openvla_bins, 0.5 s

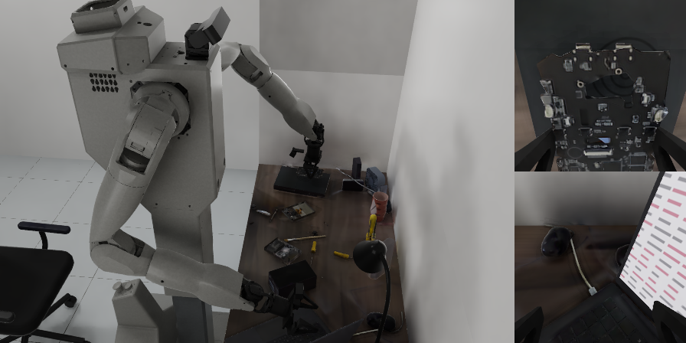R 175 452 1499, 93 35 11, -11 56 -82, 89. L 247 2 2211, -2 82 57, 28 -54 79, 74. Base. Camera 1334, 0 -83 -56

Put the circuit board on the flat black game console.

128 128 128 128 128 128 252 145 122 137 127 133 122 197 128 128 128
